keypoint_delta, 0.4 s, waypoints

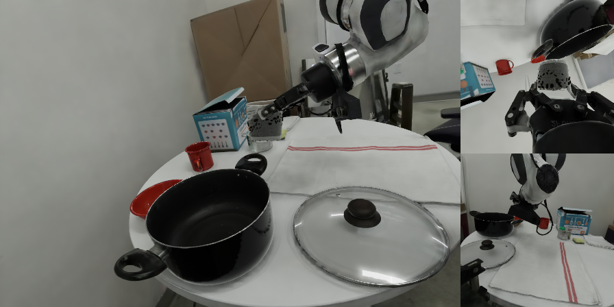R 39 152 527, -94 34 0, -12 -34 -93, 78. Camera 362, -9 39 92, 98 22 0

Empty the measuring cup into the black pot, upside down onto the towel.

R459499468491490433509504514
